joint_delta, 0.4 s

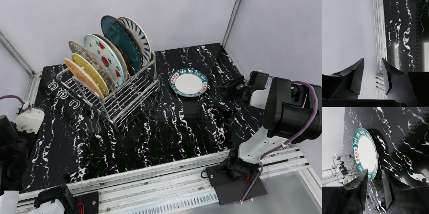R joints -29 89 33 20 -30 51, 364 -384 76, 85 9 -52, -45 -38 -81, 26. L joints 7 31 40 -43 -20 40, 186 412 200, 72 43 -54, -7 -74 -67, 36. Camera -120 2 716, 56 -11 -82, -20 -98 0

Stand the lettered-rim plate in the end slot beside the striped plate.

R517567513603498505499 L500500500500500500499
